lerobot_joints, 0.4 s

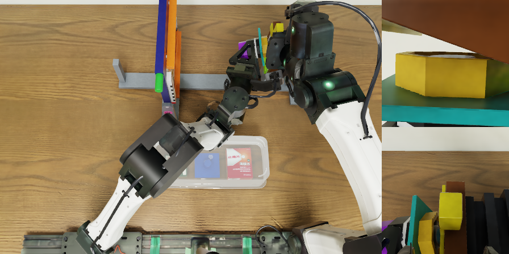R joints 14 84 78 -29 12 7, 437 -178 292, 82 -1 -57, -1 -100 0, 35. L joints -47 133 76 66 -29 75, 479 -129 178, 95 -30 13, 2 -33 -94, 48. Camera 22 31 890, 33 -1 -94, 0 -100 1
{"right_j1.pos": 14.4, "right_j2.pos": 84.2, "right_j3.pos": 78.4, "right_j4.pos": -29.3, "right_j5.pos": 12.1, "right_j6.pos": 6.9, "right_grip.pos": 37, "left_j1.pos": -46.6, "left_j2.pos": 133.3, "left_j3.pos": 76.3, "left_j4.pos": 65.7, "left_j5.pos": -28.8, "left_j6.pos": 75.1, "left_grip.pos": 51}

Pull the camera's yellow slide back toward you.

{"right_j1.pos": 14.4, "right_j2.pos": 84.2, "right_j3.pos": 78.4, "right_j4.pos": -29.3, "right_j5.pos": 12.1, "right_j6.pos": 6.9, "right_grip.pos": 36, "left_j1.pos": -47.9, "left_j2.pos": 133.7, "left_j3.pos": 76.2, "left_j4.pos": 66.0, "left_j5.pos": -28.5, "left_j6.pos": 75.4, "left_grip.pos": 38}
